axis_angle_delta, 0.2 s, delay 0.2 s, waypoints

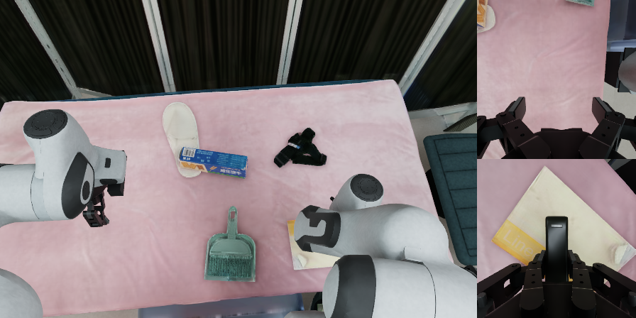R 298 -326 61, 0 0 -100, -68 73 0, 26. L 321 245 286, -5 -2 -100, -100 -1 5, 85. Camera -18 -43 1181, 44 -2 -90, -4 -100 1

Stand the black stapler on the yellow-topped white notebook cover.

right position: -0.6 0.0 -1.6; rotation: -0.44 0.37 0.82 1.5; gripper: 0.0
